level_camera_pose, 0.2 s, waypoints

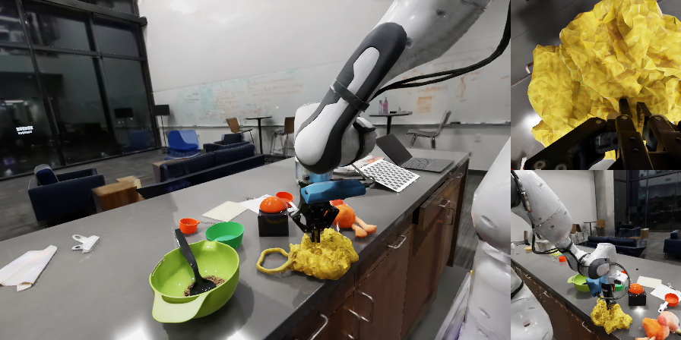R 132 352 582, 1 100 0, -98 1 -21, 11. Camera 413, -2 25 97, 100 7 0
R533588395501600500402501479011

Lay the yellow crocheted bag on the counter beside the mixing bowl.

R534587395501600500402501479000
